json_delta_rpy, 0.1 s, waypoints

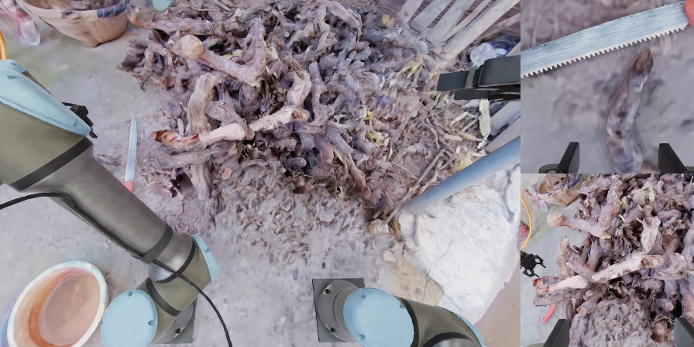R 330 -288 580, 53 58 -61, 32 -81 -49, 88. L 557 653 110, -8 -6 -99, -99 13 7, 69. Camera 75 -6 803, 45 -1 -89, -1 -100 1

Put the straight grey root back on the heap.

{"right": {"position": {"x": -0.2, "y": -0.1, "z": 0.3}, "rotation": {"roll": 0.1, "pitch": -0.1, "yaw": 0.0}}, "left": {"position": {"x": -7.3, "y": 7.4, "z": -30.8}, "rotation": {"roll": -1.4, "pitch": -1.7, "yaw": -2.8}}}
